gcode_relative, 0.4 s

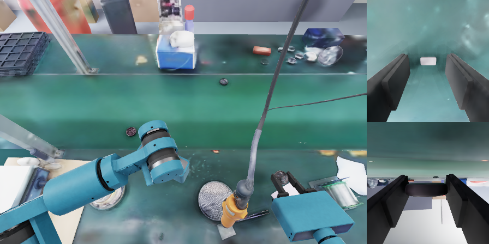R 451 -312 75, 88 13 -46, -15 99 -1, 39. L 482 35 18, 0 0 -100, -45 -89 0, 38. Camera 324 -31 617, 51 2 -86, 1 -100 -2

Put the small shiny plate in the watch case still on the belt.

T1 G91 G1 X-29.0 Y-57.8 Z-11.8 A-0.6 B1.7 C-21.7 S28.2
T2 G91 G1 X0.5 Y-0.3 Z0.6 A0.1 B0.1 C0.0 S36.9
